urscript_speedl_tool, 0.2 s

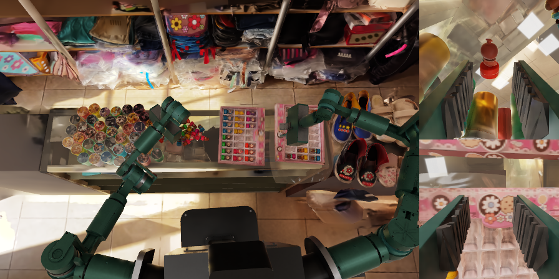R 309 1171 407, -21 97 14, 6 -13 99, 34. L -213 1217 402, -20 98 -9, 67 7 -74, 31. Camera 1272, -1 95 30, 100 1 0

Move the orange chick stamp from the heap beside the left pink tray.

speedl(in_tool([0.000, 0.000, 0.000, 0.00, 0.00, 0.00]), a=5) # right
rq_move(144) # right
speedl(in_tool([-0.010, -0.008, 0.032, 0.00, 0.00, 0.00]), a=5) # left
rq_move(157) # left
